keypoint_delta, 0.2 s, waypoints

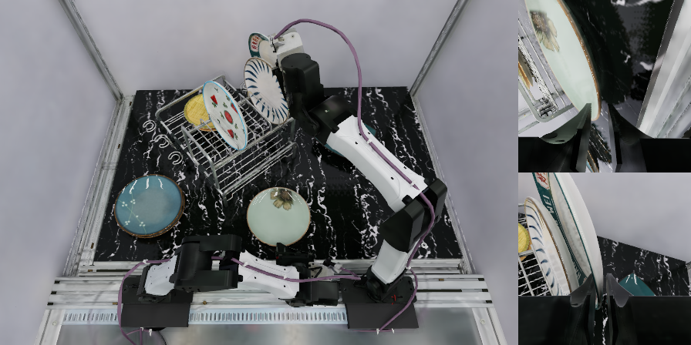R 79 578 619, -7 24 97, 94 -30 15, 7. L 54 930 283, 5 61 79, 0 79 -61, 17. Camera 963, -1 86 50, 100 1 0

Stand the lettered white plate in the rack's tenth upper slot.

R496527501510515496496517495 L503506510492496503492503497
